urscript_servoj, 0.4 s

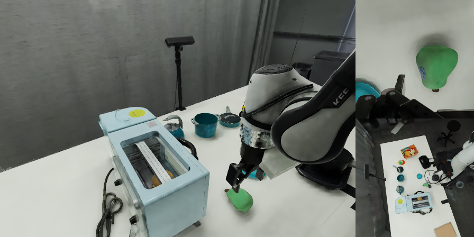R joints 23 26 -4 -132 3 159 26, 489 168 106, 0 -1 -100, 15 99 -1, 89. Camera 287 555 571, 70 -50 -51, -59 -81 -2
servoj([0.4057, 0.4535, -0.0671, -2.3123, 0.0499, 2.7738, 0.4518])
rq_move(0)

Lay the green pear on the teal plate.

servoj([0.4101, 0.5231, -0.0659, -2.2807, 0.0713, 2.8101, 0.5031])
rq_move(1)
